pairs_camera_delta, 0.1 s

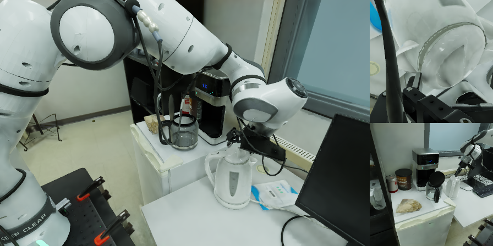R 216 103 723, -19 56 80, -95 -30 -2, 88. Camera 576, 0 -87 -50

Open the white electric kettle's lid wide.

position x=-3 y=-6 z=-2 rotation rx=-0.2 ry=-0.1 rz=+0.0
